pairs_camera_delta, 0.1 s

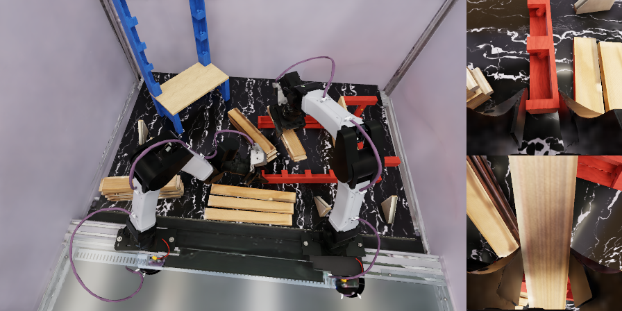R 193 -91 974, -9 20 97, 96 -25 14, 51. L 118 74 958, 96 18 23, -4 86 -51, 35. Camera 899, -1 -51 -86

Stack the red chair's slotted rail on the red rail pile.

R: position x=-51 y=-19 z=+10 rotation rx=+2.0 ry=-4.5 rz=-6.1 grip=-41 | L: position x=-1 y=-2 z=+2 grip=-35
